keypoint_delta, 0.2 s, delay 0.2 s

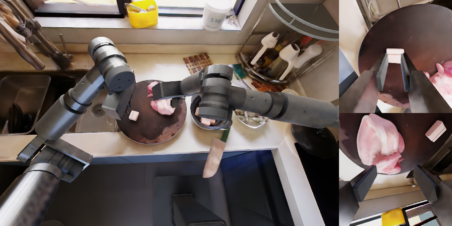R 8 495 293, -35 87 34, -92 -25 -29, 50. L -146 536 250, -5 100 2, 24 0 97, 17. Camera 654, 5 92 40, 100 -5 0

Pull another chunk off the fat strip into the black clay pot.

R471553504446466540463469489 L500500500499500496501500504
